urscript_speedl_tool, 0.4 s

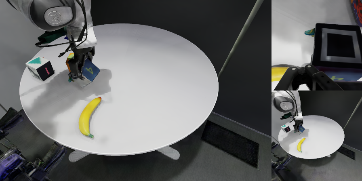R -198 416 497, -12 99 7, 29 -3 96, 69. Camera 517, 2 73 69, 100 -3 0

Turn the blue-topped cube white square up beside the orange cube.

speedl(in_tool([0.110, -0.004, 0.030, -0.09, 0.69, 0.22]), a=5)
rq_move(169)
